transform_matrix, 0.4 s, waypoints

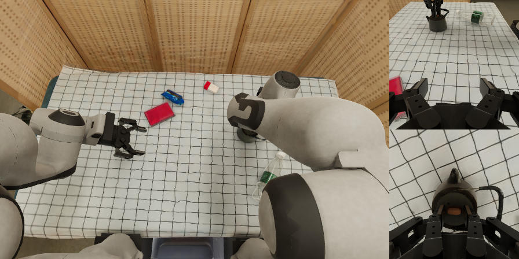R 488 -250 79, 1 2 -100, -41 -91 -2, 30. L 387 174 136, 3 -81 -58, -100 -4 0, 78. Camera 140 -12 874, 38 0 -93, 3 -100 1
right matrix: 0.910 -0.414 0.010 0.488 -0.414 -0.910 0.020 -0.250 0.001 -0.022 -1.000 0.079; gripper: 0.030
left matrix: 0.023 -0.999 0.031 0.387 -0.579 -0.038 -0.815 0.174 0.815 0.001 -0.579 0.136; gripper: 0.078

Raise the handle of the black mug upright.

right matrix: 0.910 -0.414 0.010 0.486 -0.414 -0.910 0.020 -0.249 0.001 -0.022 -1.000 0.082; gripper: 0.036
left matrix: 0.022 -0.999 0.029 0.387 -0.579 -0.036 -0.814 0.174 0.815 0.001 -0.580 0.136; gripper: 0.079
